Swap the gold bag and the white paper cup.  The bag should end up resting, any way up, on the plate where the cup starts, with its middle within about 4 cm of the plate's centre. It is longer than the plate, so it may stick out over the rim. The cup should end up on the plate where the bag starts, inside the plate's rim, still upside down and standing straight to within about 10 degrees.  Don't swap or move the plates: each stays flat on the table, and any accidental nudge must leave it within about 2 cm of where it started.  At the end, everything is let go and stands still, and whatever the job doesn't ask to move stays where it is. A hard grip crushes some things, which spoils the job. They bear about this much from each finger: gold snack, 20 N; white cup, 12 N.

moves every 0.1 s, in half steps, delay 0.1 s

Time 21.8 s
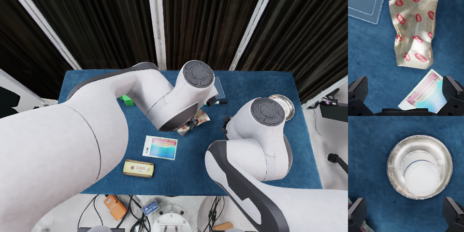C568 R547681295499600505510505401085e557548199 L504675321493599514550516415085e445554233

R432528568498470500500 L399498448
R432534574500472502500 L397498450
R430538578502472502500 L397496452
R430538578502472502500 L397496452
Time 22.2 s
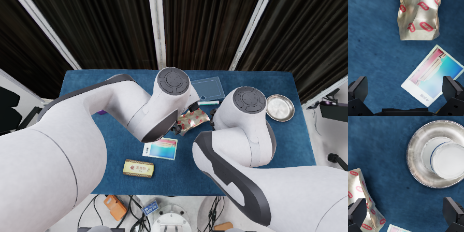C568 R537681303498600506523506403085e555548208 L491676315492599513550515415085e442551224

R432538576502472502500 L397496452
R436536574502472502500 L397496454
R440536570502474502500 L399498454
R446534563502476502500 L399498454
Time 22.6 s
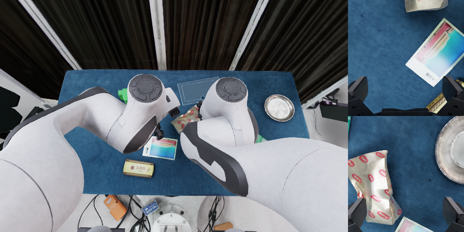C568 R528684313496600508535509407085e552550219 L476675311492599513550515415085e440549214

R449532559502478502500 L401498454
R464526542500484502500 L428498464
R472524536500488502500 L434498466
R476522529500488502500 L442498469
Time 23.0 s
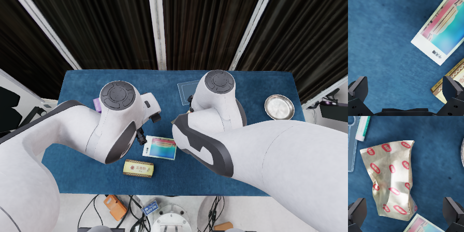C568 R522686320495599509543510410085e550552226 L463675307492599513550515415085e438548206

R478520527500490500500 L444500469
R481520521500492500500 L456500475
R485520517500492500500 L463502476
R489518513500492500500 L467502480
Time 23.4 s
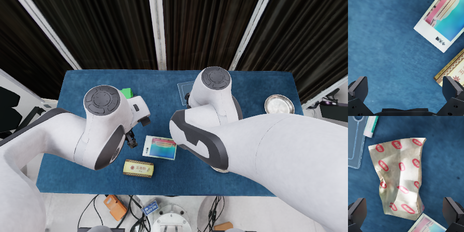C568 R519687322494599509545511411085e549553229 L456675304492599513550516415085e437548202

R491518513500494500500 L469502480
R493516510 L471502482
R493516510 L473502484
R491516511 L475502483
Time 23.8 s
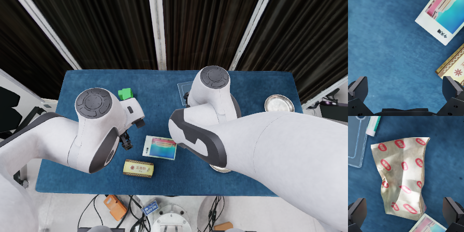C568 R519687323494599509546511412085e549553230 L452675303492599513550516415085e437548199

R491516511 L475502483
R491516511500494500500 L475502483
R492516508 L481502485
R492516506 L487502487
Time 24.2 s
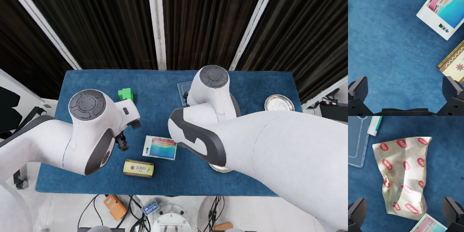C568 R518687324494599509547511412085e549553231 L449675302492599513550516415085e436548198

R494516506 L491502488
R494516506 L493502490
R496516506 L494502492
R498512506 L496502494
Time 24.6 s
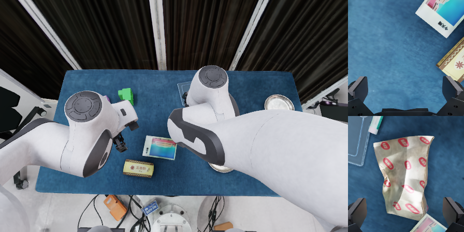C568 R518688324494599509548511413085e548553231 L448675301493599513549515414085e436548197

R500506504
hold
R502498502
R502496500
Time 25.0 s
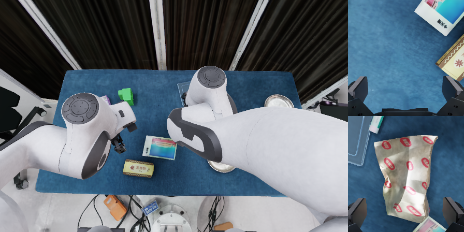C568 R517690325494599509549511413085e548554233 L448675300493599513549515414085e436549196

R502496498
R502498496
R500498496
R500498496
R500498496
R502498496
R502498498
R502498498
R502512500496498496500
R502528502490496495500
R502544504485494491500
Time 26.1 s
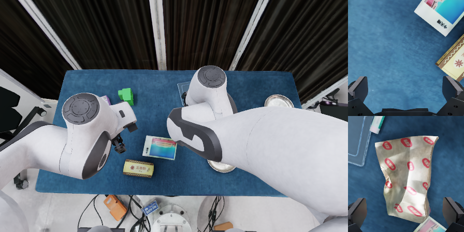C568 R517690325494599509549511413085e548554234 L448675300493599513549515414085e436549196

R502556508481494489500
R503566514485494489500
R503570516490496493500
R503556514494498494500
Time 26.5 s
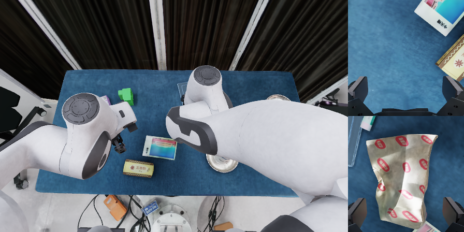C568 R517696324496600503551504414085e547557238 L448675300493599513549515414085e437549196

R501552514496498494500
R501544516
R499542516
R499534516
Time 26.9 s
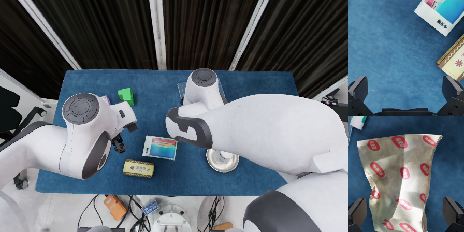C568 R517702324497600500551501414085e545560244 L448675300493599513549515414085e437549196

R499532516
R497530516
R497528518
R497530518
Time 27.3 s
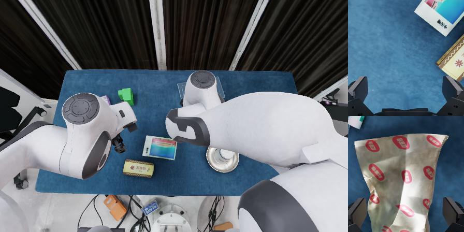C568 R517705325497600500552501414085e544561246 L448675300493599514549515414085e437549196

R497530518
R497528516
R499522514
R499516512
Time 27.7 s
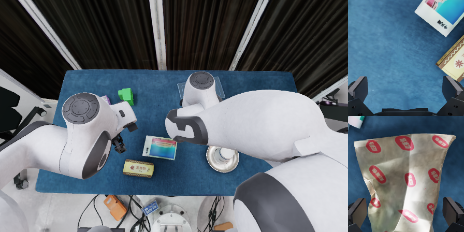C568 R517708325497600500552501415085e544563248 L448675300493599514549515414085e437549196

R499512512
R501510512
R501510512
R501510510
